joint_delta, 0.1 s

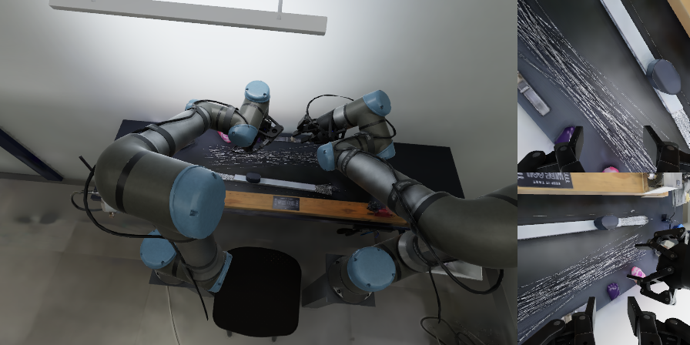R joints -64 -86 -128 -30 120 224, 440 -93 209, 11 63 -77, 14 76 64, 39. L joints -104 -96 -116 -54 92 112, 447 65 121, 5 0 -100, -81 58 -4, 71. Camera -176 13 1028, 48 3 -87, 9 -100 2

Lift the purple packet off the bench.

R500500500500500500499 L512452527538502653499
